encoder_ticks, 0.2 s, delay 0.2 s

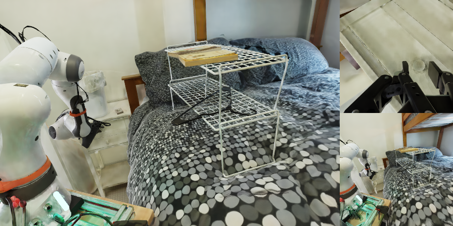R joints 21 69 20 -91 -138 123 90, 638 374 -113, 89 -3 -45, -37 53 -76, 35. Camera -229 -558 490, 82 39 -43, 37 -92 -12
2284,2835,2273,1014,474,3444,3067,35

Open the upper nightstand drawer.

2285,2884,2269,1091,476,3471,3039,35
